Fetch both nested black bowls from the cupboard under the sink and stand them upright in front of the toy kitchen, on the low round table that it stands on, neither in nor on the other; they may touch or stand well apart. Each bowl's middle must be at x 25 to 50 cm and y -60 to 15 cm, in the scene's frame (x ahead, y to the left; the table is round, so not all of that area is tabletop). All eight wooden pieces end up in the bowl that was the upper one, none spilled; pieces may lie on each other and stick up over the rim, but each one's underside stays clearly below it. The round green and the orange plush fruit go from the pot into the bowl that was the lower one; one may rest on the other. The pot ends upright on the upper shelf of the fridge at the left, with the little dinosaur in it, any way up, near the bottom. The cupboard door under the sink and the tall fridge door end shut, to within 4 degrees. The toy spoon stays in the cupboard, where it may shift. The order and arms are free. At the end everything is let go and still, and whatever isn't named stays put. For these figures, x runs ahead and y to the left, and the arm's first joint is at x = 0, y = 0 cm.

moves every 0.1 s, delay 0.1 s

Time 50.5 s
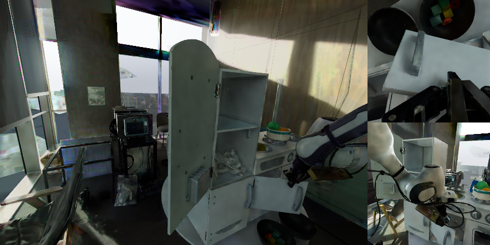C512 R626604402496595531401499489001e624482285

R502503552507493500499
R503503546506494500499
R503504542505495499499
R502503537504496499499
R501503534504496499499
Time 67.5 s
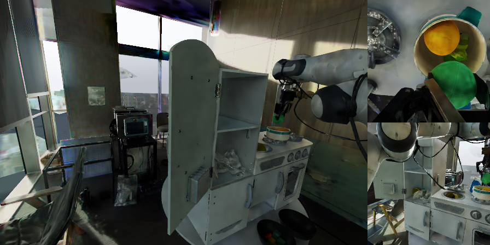C512 R645538468494598518413503451052e617501345

R503494493
R503495494
R503495494
R503495495
R503497497
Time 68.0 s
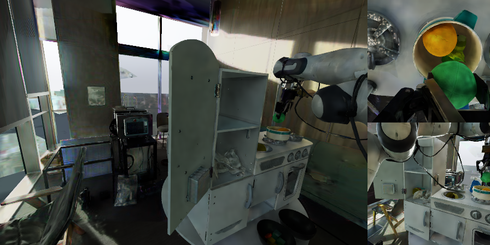C512 R645537466493598516413502450052e617501345

R502499499
hold
hold
hold
hold
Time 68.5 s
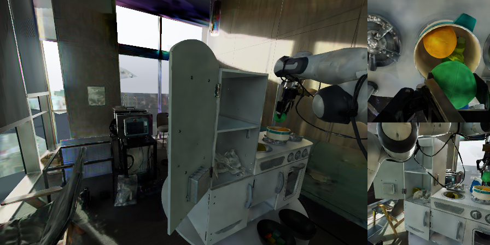C512 R646536466494599516413502451052e618500345

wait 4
R502501495
R504503489
R508506475500502500490
R511508462
R507507461500502501490
R504508453
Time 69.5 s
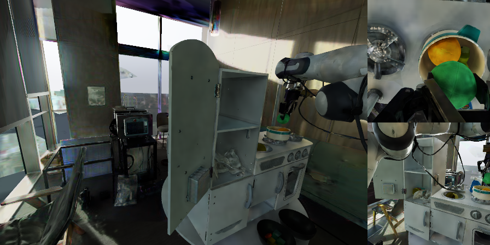C512 R651538461498599514412505453052e618497340

R503511449500502502490
R504514445
R500514454
R500515453501501503490
R501517451501501502490
